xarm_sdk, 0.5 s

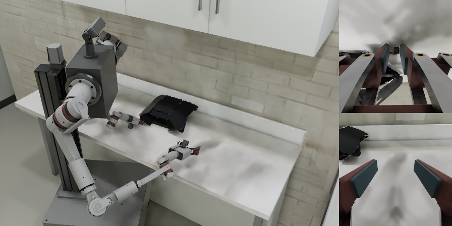R 518 -74 111, 43 83 -36, 89 -46 -1, 63. L 176 221 23, 25 70 -67, -94 34 1, 19. Camera 539 -1497 1290, -9 82 -56, 99 10 0
right.set_servo_cartesian([518.1, -73.5, 111.4, -178.7, -68.9, 61.4])
right.set_gripper_position(687)
left.set_servo_cartesian([176.1, 221.1, 22.5, 179.5, 48.2, -110.2])
left.set_gripper_position(205)

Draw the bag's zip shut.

right.set_servo_cartesian([518.2, -73.6, 111.2, -178.7, -68.9, 61.4])
right.set_gripper_position(699)
left.set_servo_cartesian([175.6, 221.5, 22.8, 179.9, 48.3, -109.6])
left.set_gripper_position(362)
